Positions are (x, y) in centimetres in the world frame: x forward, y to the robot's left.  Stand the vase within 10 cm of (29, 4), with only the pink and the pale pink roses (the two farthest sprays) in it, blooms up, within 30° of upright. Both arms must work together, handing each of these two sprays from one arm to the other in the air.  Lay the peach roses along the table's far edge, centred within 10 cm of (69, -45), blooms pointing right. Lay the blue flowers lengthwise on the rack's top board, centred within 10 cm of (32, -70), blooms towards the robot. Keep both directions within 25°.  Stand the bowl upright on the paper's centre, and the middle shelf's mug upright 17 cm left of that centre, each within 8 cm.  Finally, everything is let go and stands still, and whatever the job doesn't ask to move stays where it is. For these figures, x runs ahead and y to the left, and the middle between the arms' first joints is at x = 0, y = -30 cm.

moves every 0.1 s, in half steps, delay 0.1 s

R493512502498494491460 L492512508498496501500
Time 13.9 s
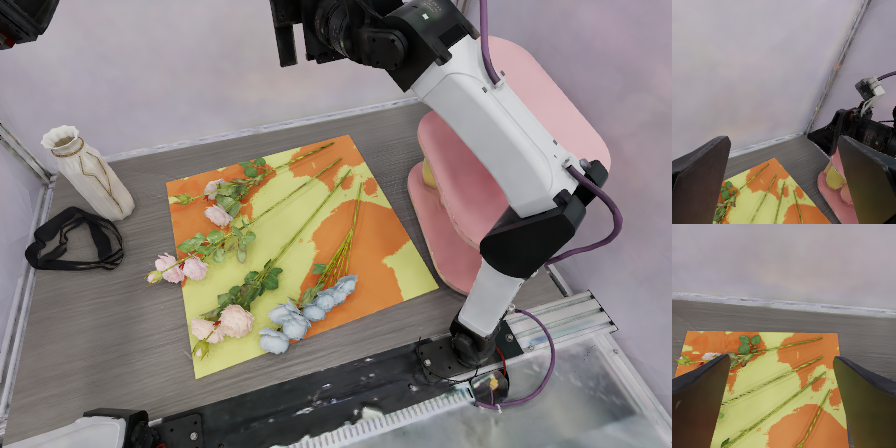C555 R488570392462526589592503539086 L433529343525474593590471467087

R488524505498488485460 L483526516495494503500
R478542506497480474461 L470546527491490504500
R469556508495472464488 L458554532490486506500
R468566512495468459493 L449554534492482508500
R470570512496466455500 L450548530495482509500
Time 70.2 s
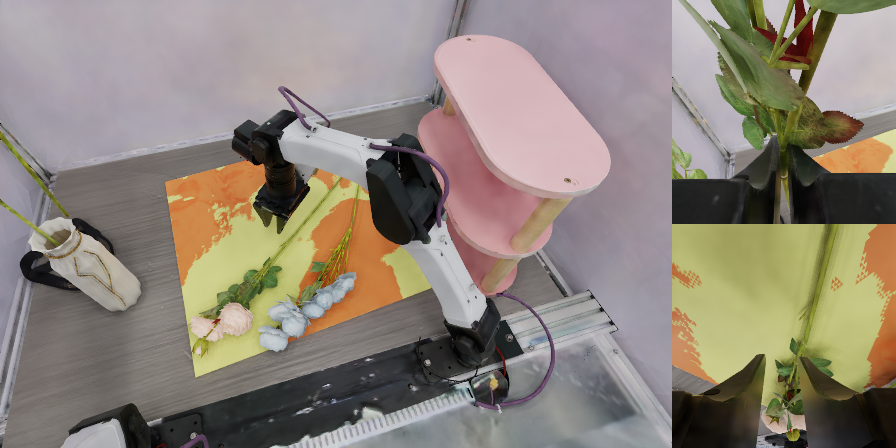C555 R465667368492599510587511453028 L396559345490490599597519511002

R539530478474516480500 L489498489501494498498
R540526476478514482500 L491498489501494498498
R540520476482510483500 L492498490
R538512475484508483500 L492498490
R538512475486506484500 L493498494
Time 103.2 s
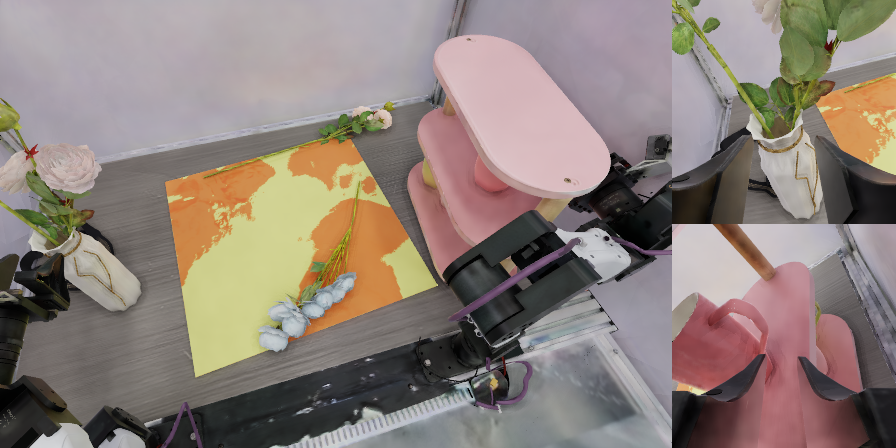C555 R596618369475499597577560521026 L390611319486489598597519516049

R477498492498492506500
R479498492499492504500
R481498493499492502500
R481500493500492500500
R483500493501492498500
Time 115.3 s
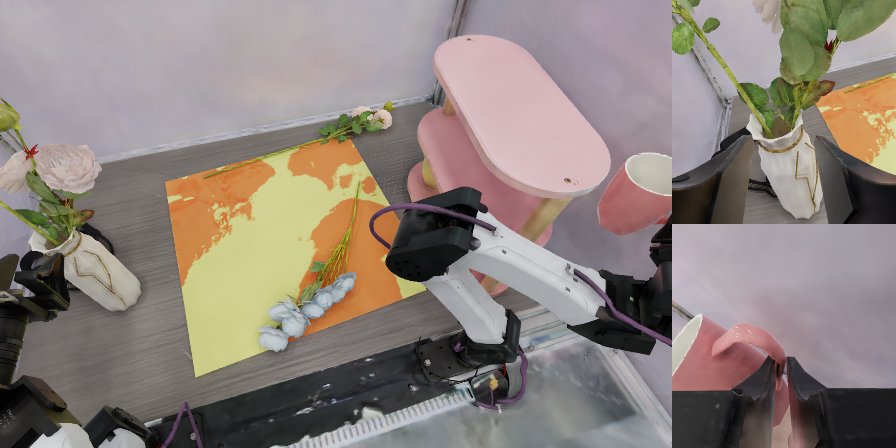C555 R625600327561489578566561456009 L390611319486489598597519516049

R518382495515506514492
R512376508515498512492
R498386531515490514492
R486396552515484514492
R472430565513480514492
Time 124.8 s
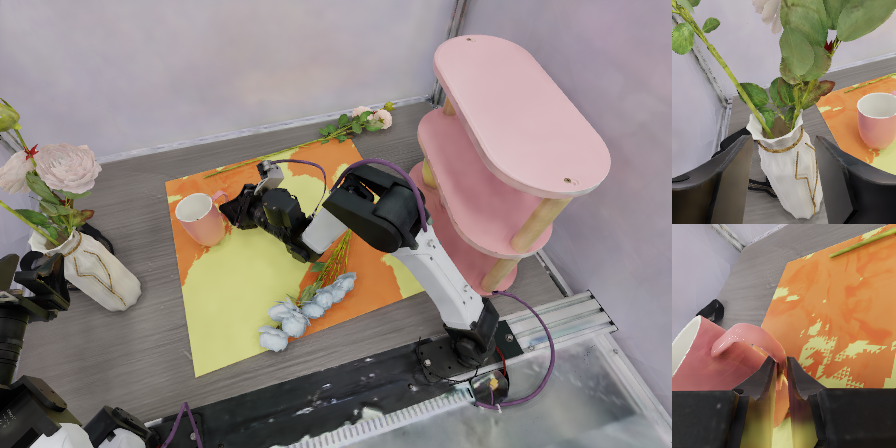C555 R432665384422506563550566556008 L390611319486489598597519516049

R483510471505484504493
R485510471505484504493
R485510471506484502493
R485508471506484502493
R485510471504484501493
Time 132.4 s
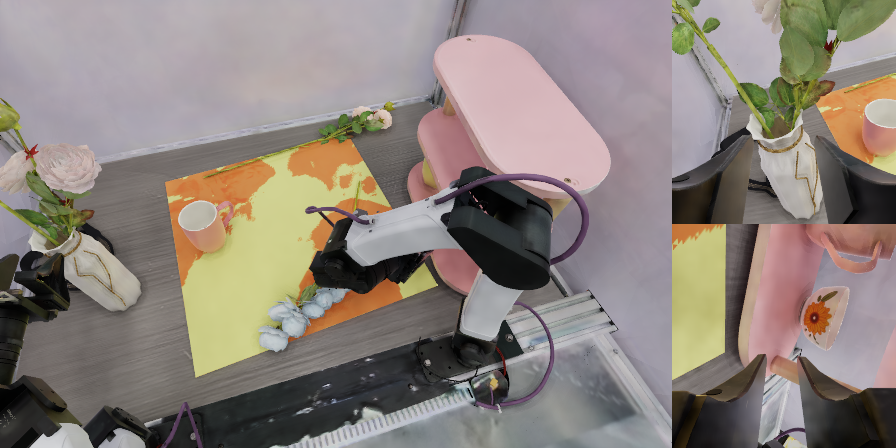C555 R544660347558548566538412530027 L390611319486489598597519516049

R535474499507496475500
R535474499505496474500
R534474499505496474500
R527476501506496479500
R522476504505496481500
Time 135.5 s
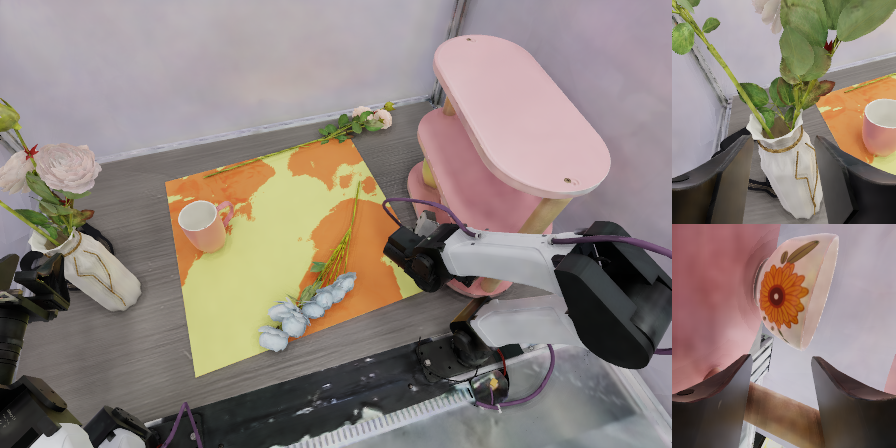C555 R580661347569540560530408526050 L390611319486489598597519516049

R506512539503494503500
R499510535505494504500
R497508532507492506500
R495508532508494508500
R500508531508496510500
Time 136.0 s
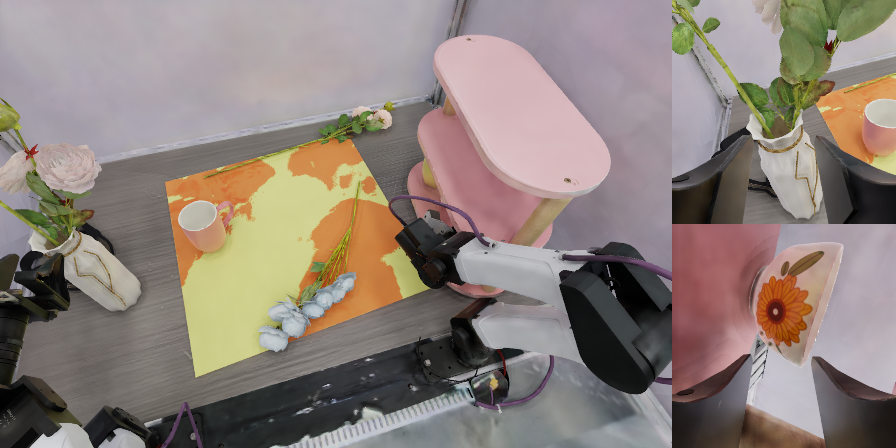C555 R583663349570539560527408528050 L390611319486489598597519516049

R496508530508496510500
R494508529509494511500
R494508529509494511500
R495506526509494511500
R493504525509496511500
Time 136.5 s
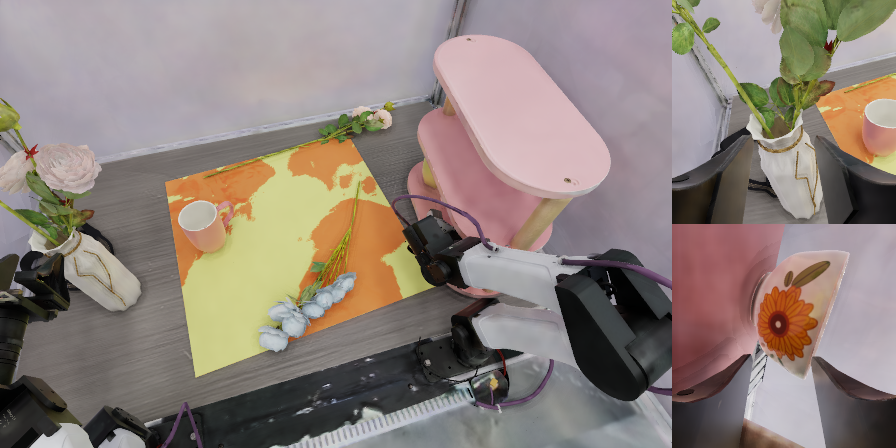C555 R585665351570539559527408529050 L390611319486489598597519516049

R489500524511494511500
R488500520509496511500
R489502518509496511500
R491502516509496511500
R492500514510498509500
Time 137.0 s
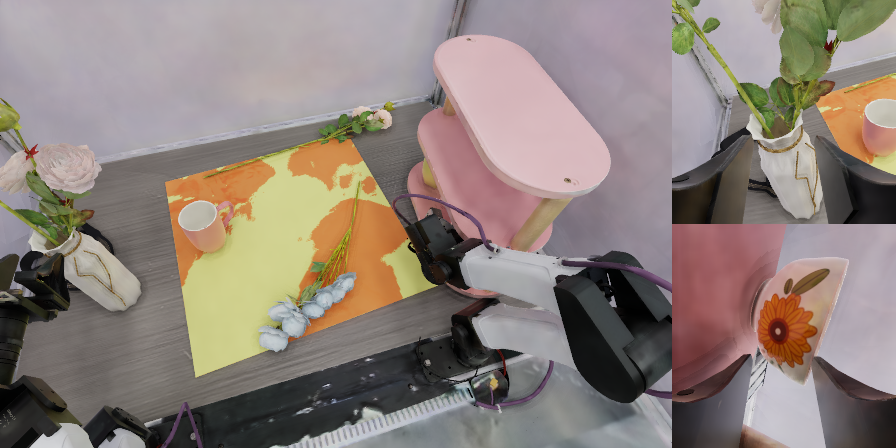C555 R585665352569540560528408529050 L390611319486489598597519516049

R492498512508498508500
R493498509505498505500
R496500505
hold
hold
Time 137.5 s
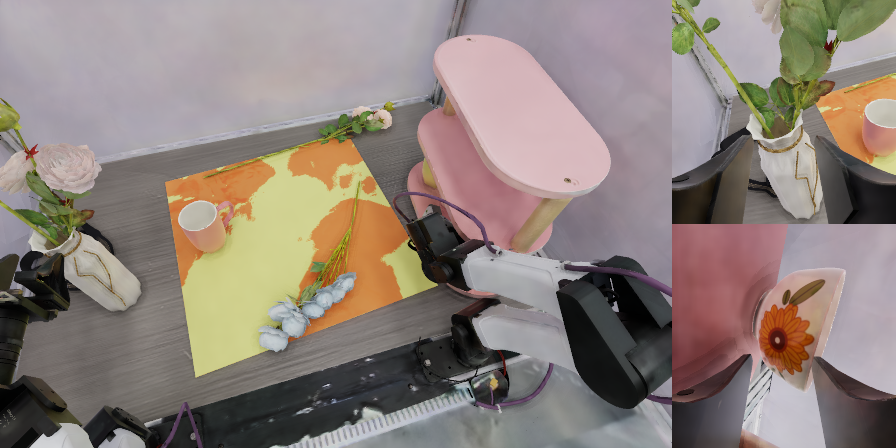C555 R584665354566540563531409526050 L390611319486489598597519516049

hold
hold
R506500502
R509502505
R507504504
R501504502
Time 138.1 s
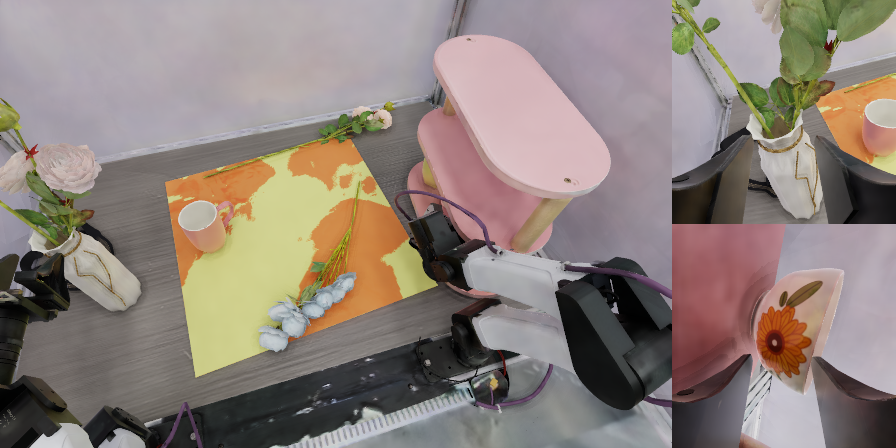C555 R585665355567540562531409526050 L390611319486489598597519516049

R497502503
hold
hold
hold
hold
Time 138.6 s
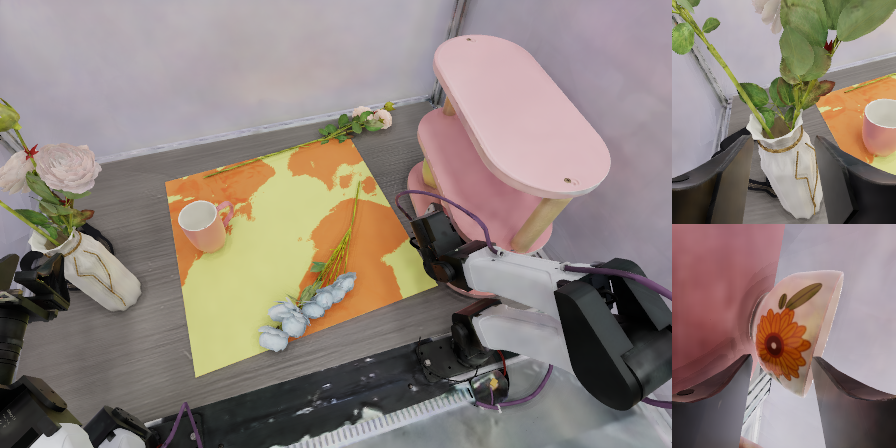C555 R585665355567540562531408525050 L390611319486489598597519516049

hold
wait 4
R501502498501500498460
R500502500500500500460
R500500500500500500461
R502498499501502498481
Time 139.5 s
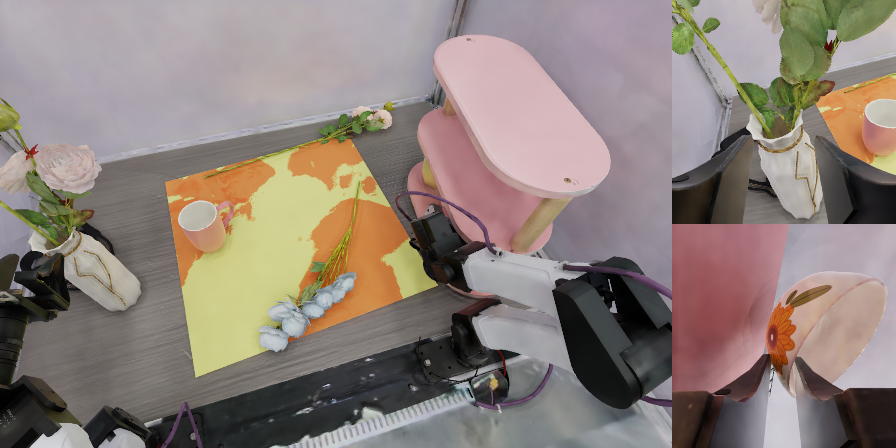C555 R585666355566541563532409527015 L390611319486489598597519516049

R504490501503504497491
R504490499503504497495
R504490499503504497495
R504488501505504497495
R504488501505504497495
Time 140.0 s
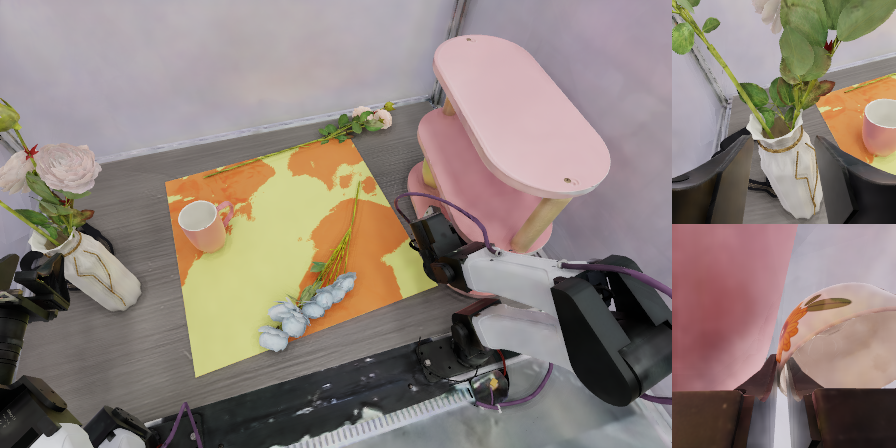C555 R584667355566542562532409528006 L390611319486489598597519516049

R504488501505504497495
R501490502
R501490502
R499492502
R499494504
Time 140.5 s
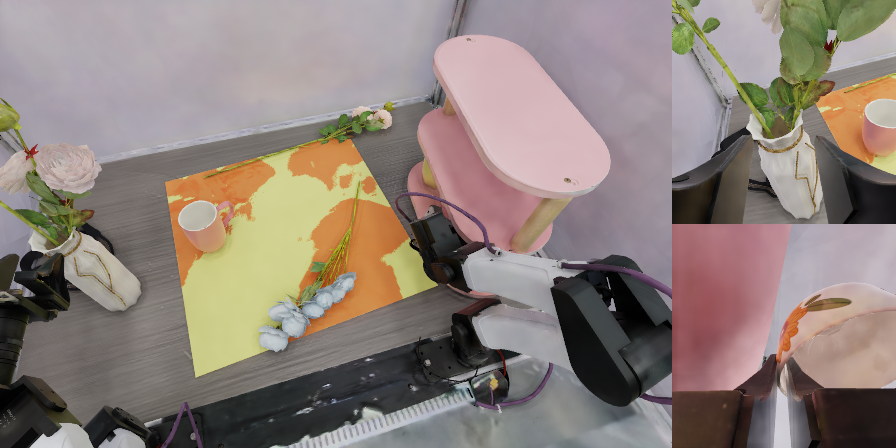C555 R585666354567541562531409527006 L390611319486489598597519516049

R497496503
R499496504
hold
hold
hold
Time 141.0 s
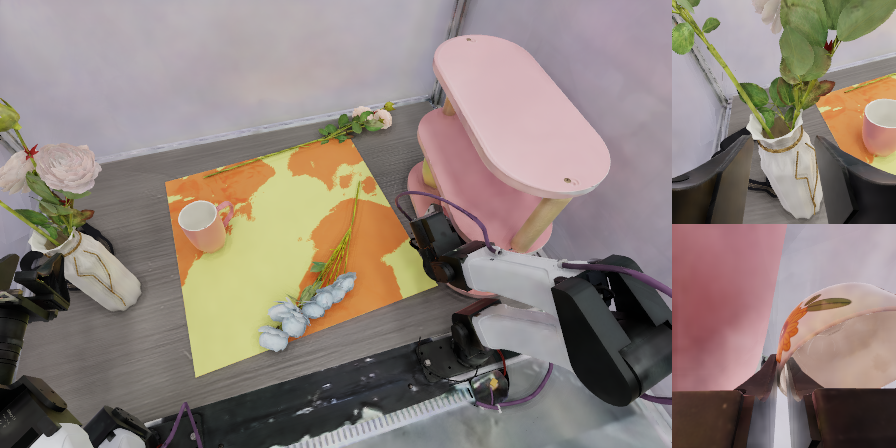C555 R585666355567540562531408526006 L390611319486489598597519516049

R488500499497496503495
R480500497495492505495
R463498492492488508495
R452500485489484511495
R444504476484482514495
R443506466481482518495
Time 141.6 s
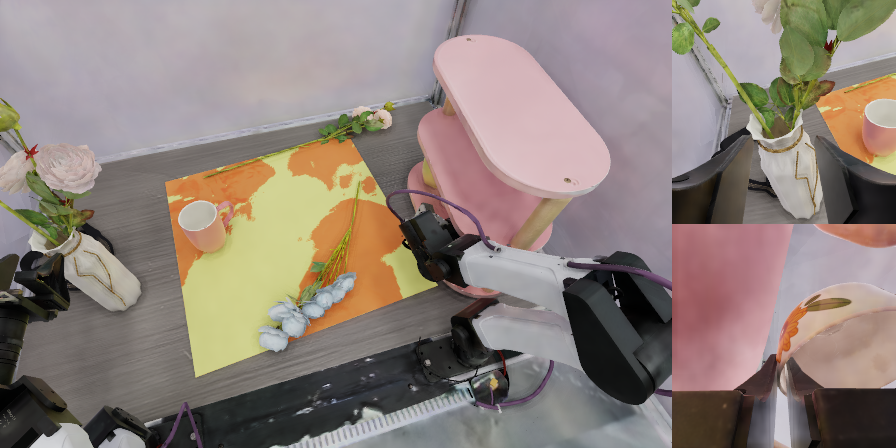C555 R578664355561543566531410529006 L390611319486489598597519516049

R437510456474480518495
R433512450472478519495
R430514444468480518495
R434514438465482515495
R453516444466488509495
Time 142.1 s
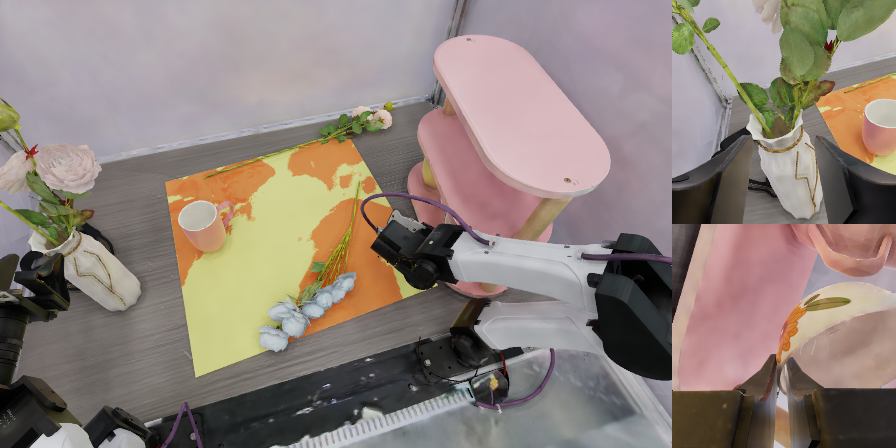C555 R562661352543554573535416542006 L390611319486489598597519516049

R456516442465490505495
R452516441466490503495
R442516439464488503495
R434514447462486502495
R436514453462486502495
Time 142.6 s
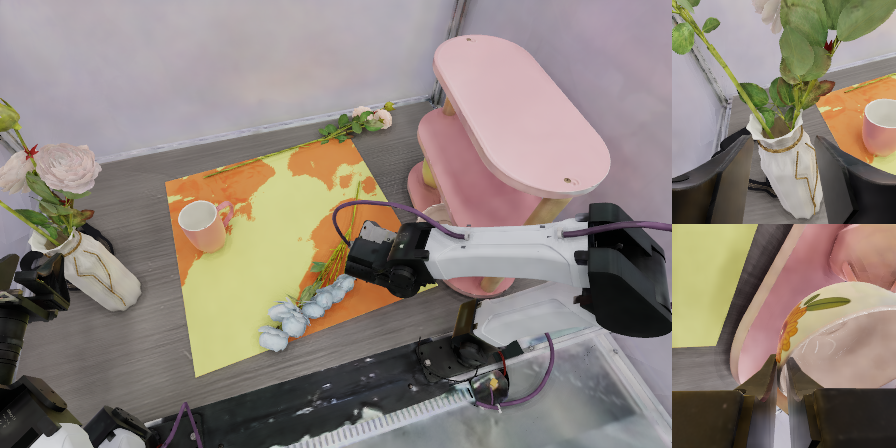C555 R546661345529566570535425556006 L390611319486489598597519516049

R434514459461484500495
R456516465466488497495
R453508475467484493495
R450502486465480490495
R433494494465474490495
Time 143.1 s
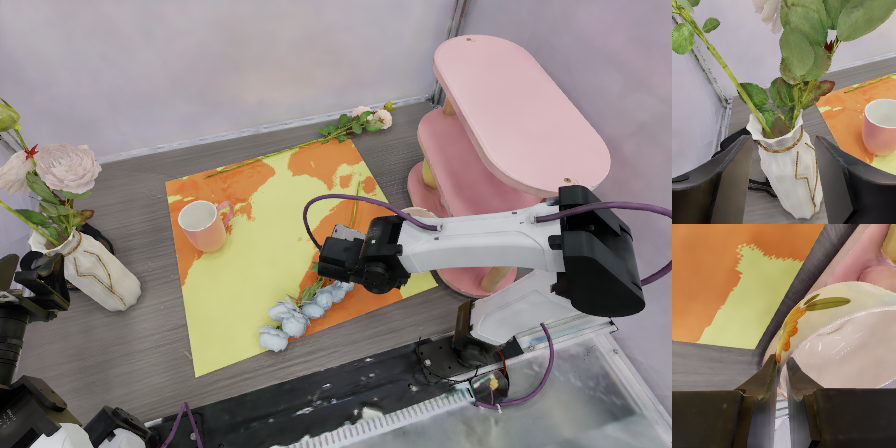C555 R531660342519575563534435568006 L390611319486489598597519516049

R448498492470478490495
R451498497468476489495
R451498503466474487495
R439490510466470489495
R453496506470474490495
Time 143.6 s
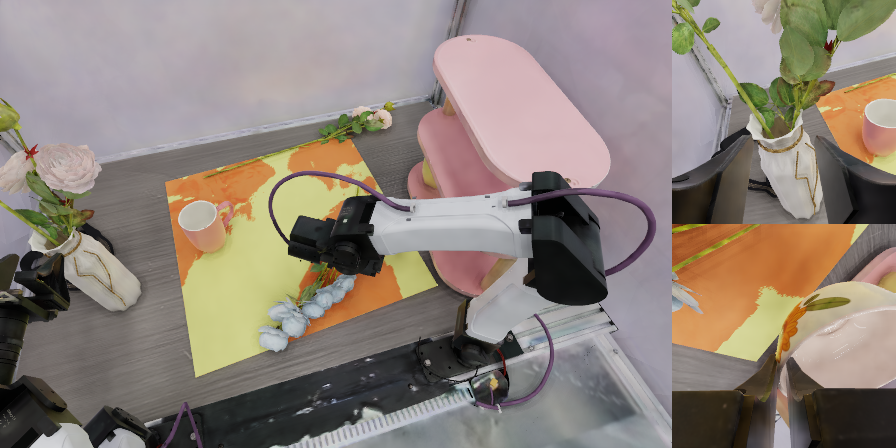C555 R517656345512582556524442578006 L390611319486489598597519516049

R451502503468472489495
R448510507466470489495
R434510513463466490495
R451514505469472492495
R449518505469470493495
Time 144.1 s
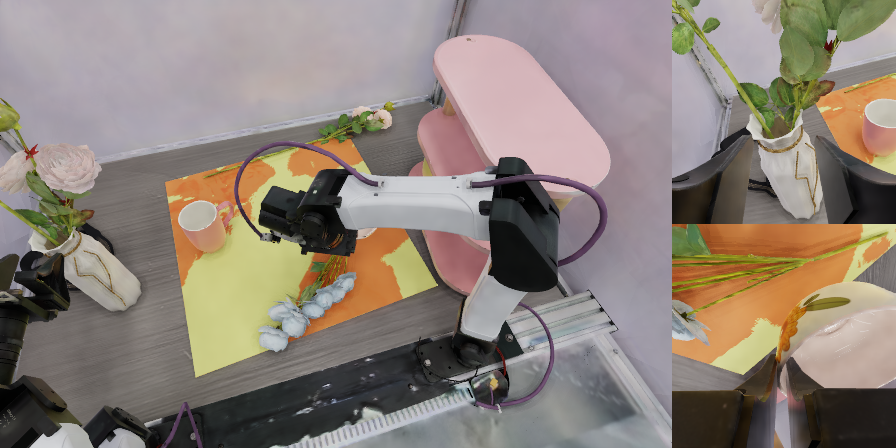C555 R502654352506588548510452587006 L390611319486489598597519516049

R445522506466468495495
R432524513464466496495
R425532517463464498495
R424538512461462498495
R427542509461462498495
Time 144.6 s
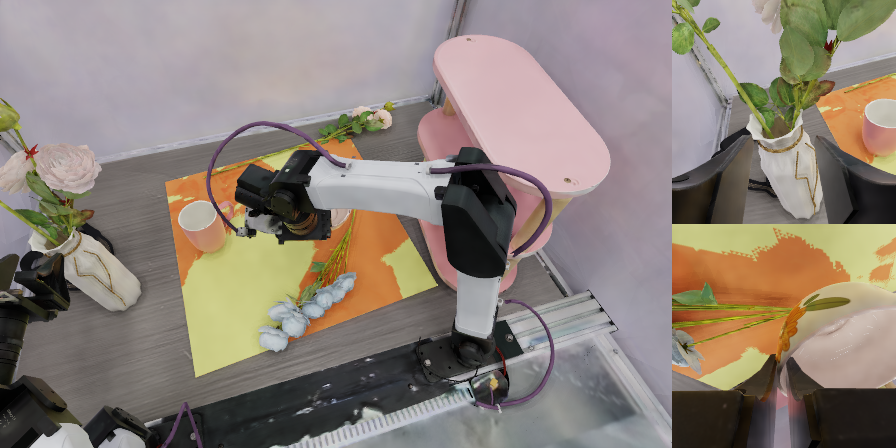C555 R490655357500592539497461592006 L390611319486489598597519516049

R425546509461460500495
R432546506462460502495
R439542502464462503495
R456532494468470502495
R468536487472476503495
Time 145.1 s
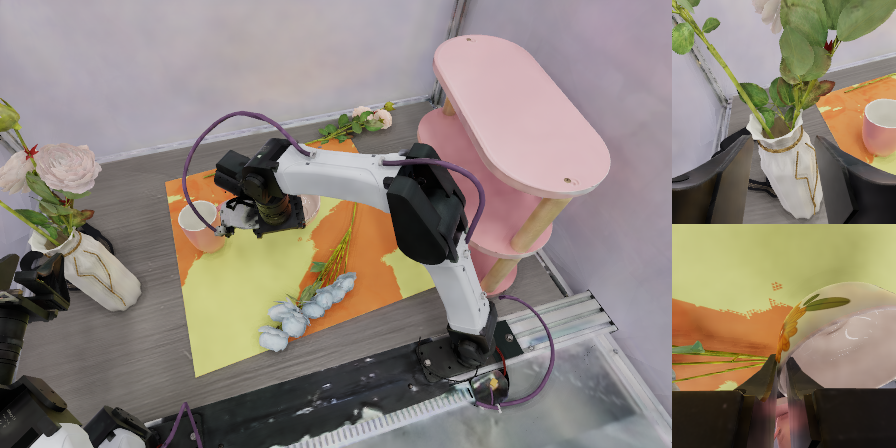C555 R476662363495596527480473594006 L390611319486489598597519516049

R480538482477480502495
R487544480477484502495
R486544484479488502495
R485542486480490505495
R485536486482492505495
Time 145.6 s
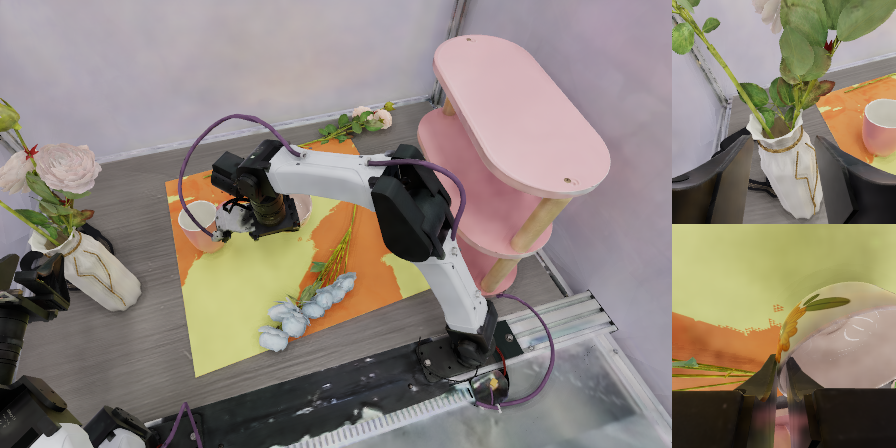C555 R474666363494598521472478594006 L390611319486489598597519516049

R488532484484492506495
R490534483484494506495
R493538481484494506495
R496542478482494503495
R500540477483494502495
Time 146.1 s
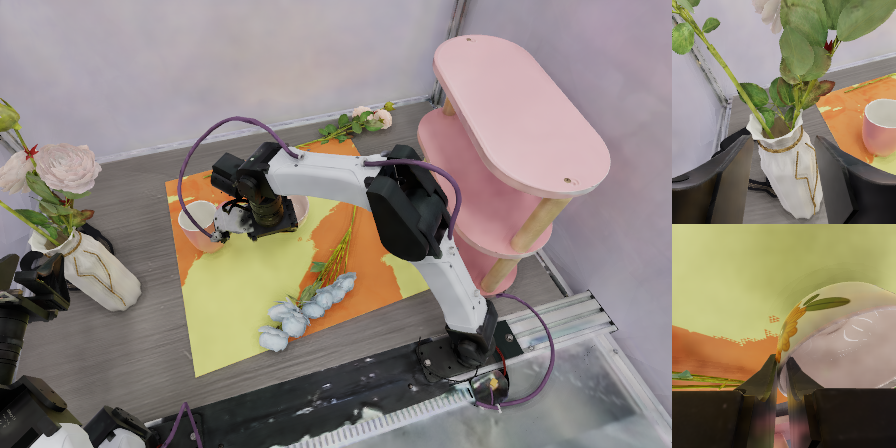C555 R472668364492597521471477593006 L390611319486489598597519516049

R500534477483494502495
R500530477483496502495
R502530478483496502495
R502530476483496502495
R502528478483496502495
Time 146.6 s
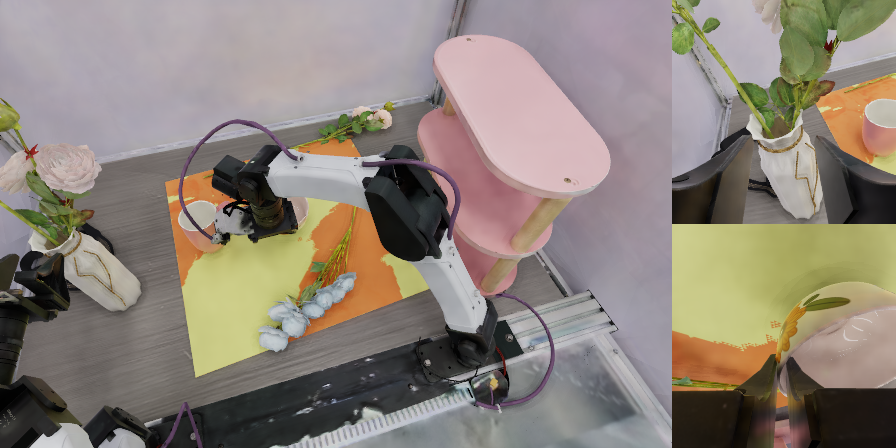C555 R472669364492598520471478593006 L390611319486489598597519516049

R500518484487496501495
R497508489491498502495
R496504493493498502495
R496504493
R496504493
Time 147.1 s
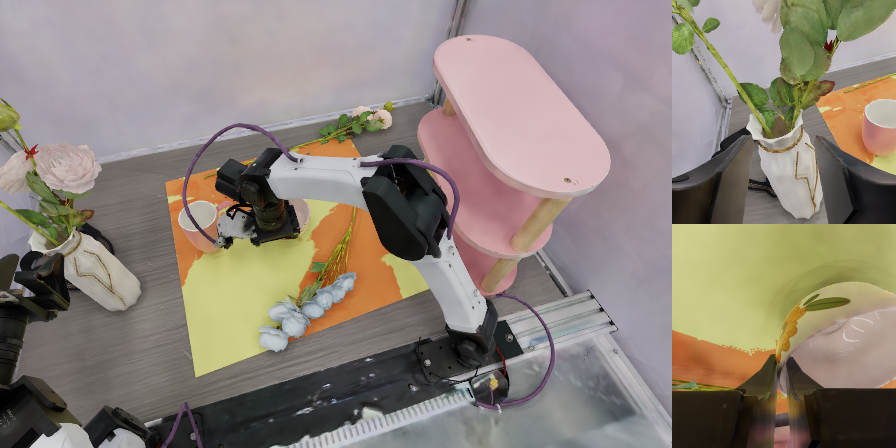C555 R473672363492598516470482594006 L390611319486489598597519516049

R496504493
R496504493
R496502493496498501523
R496500493496500501523
R498498493498500501520
hold
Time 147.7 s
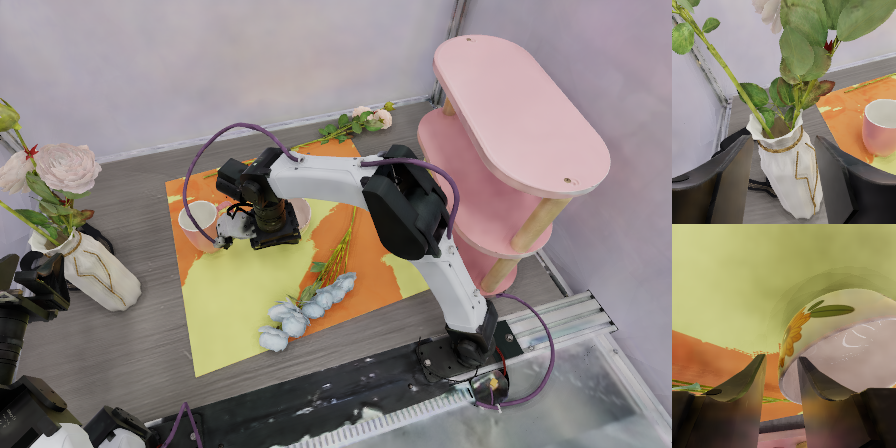C555 R472672362490599513469485594027 L390611319486489598597519516049

R505472497
R507450496
R514430494506508500500
R521414493510514503500
R533420494516528509500
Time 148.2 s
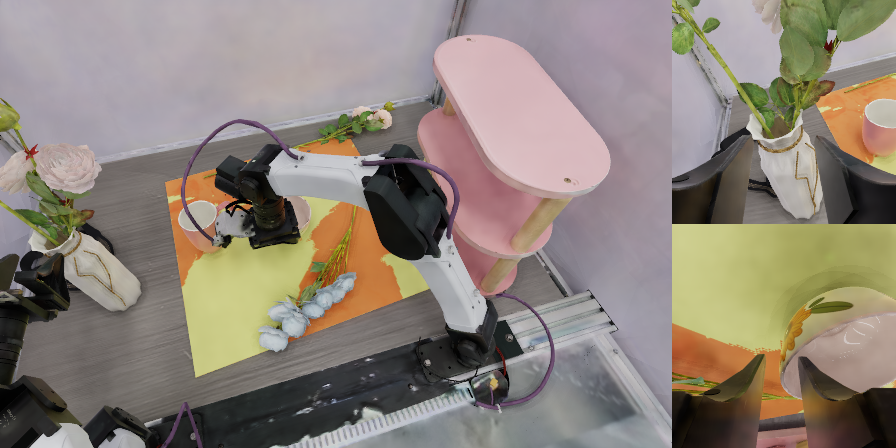C555 R472670361491599512470486594028 L390611319486489598597519516049

R540420498521540514500
R545428502526550520500
R542440507529554522500
R538454512531556523500
R533460515533558524500
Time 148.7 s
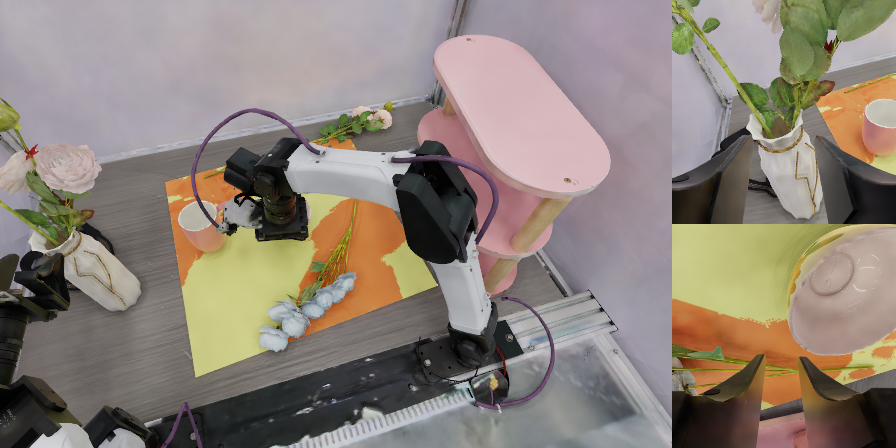C555 R478663359487597520489478597028 L390611319486489598597519516049

R529462522532560525500
R528462526534560528500
R528464528533560530500
R528464528535560530500
R526466532535560530500
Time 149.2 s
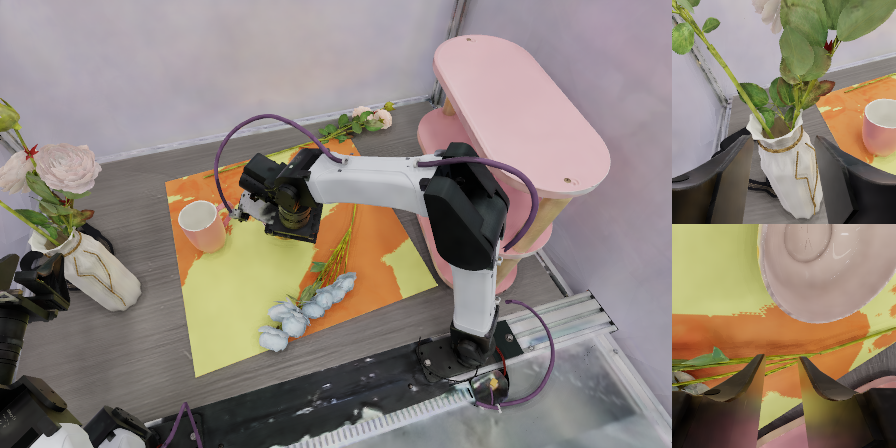C555 R484662360486593535520468593028 L390611319486489598597519516049

R527468537535560530500
R527470538537562531500
R528470541537562533500
R528470541537562533500
R530468541538562535500
